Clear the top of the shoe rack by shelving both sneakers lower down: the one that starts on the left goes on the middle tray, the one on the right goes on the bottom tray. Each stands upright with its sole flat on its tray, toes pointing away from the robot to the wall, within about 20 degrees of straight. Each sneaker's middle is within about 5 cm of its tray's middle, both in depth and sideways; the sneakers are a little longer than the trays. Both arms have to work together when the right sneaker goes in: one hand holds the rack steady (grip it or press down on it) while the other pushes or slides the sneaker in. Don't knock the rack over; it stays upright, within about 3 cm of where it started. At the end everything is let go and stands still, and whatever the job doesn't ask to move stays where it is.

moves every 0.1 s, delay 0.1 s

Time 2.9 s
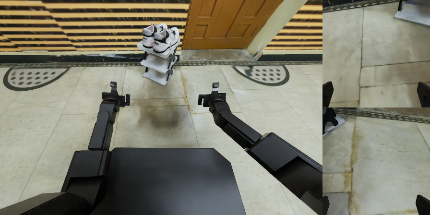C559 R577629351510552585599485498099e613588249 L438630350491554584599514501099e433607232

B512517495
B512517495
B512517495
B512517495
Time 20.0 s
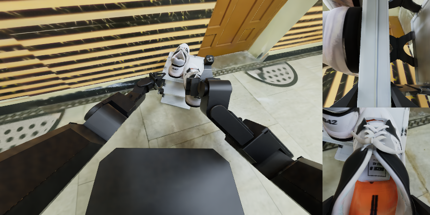C559 R544588333506568573600494497082e593594260 L509619381580499559501600501032e447582291

R482498440499504510490e429537419 Le508491503
R482501431
R484497438503501505490
R482519456502498503490e485501434
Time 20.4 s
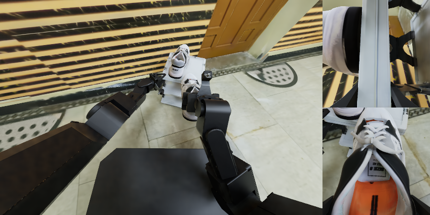C559 R539592313507570571600498492082e570609232 L510620381581499559501600501032e449581292

R480543469499497503490e491498437
R487562482493500502490
R492567494492499499490
R497563503492499498490
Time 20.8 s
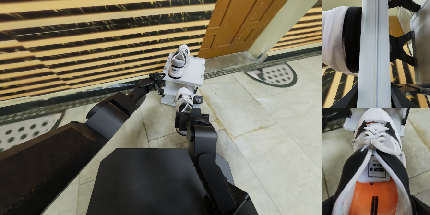C559 R532610303503571570600502494081e567609212 L509620381580499559500600501032e449581292

R503564505490499499490
R505559512489500499490
R508550520489501497490
R506532528493501498490e504501535
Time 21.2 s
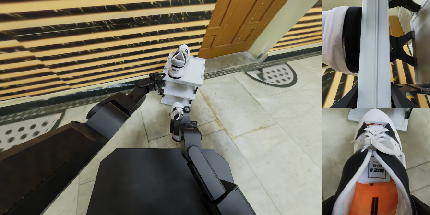C559 R531636305501582558600502495081e569609213 L509620381580499559501600501032e449581292

R504522528494500499490e504500535
R502508518
R503500507
R503495502
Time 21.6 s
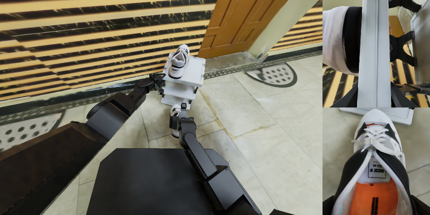C559 R531646312502586551600501495081e569610223 L509620381580499559501600501032e449581292

R503494502
R503494502
R503494502
R503494502
R502494502
R500494502
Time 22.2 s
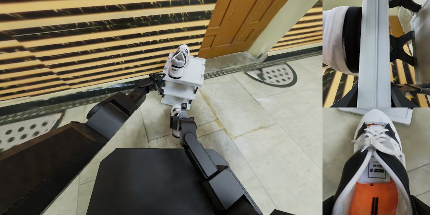C559 R532646312502586551600500495081e569610223 L509620381580499559501600501032e449581292

R500496501
R500497501
R500498501
hold
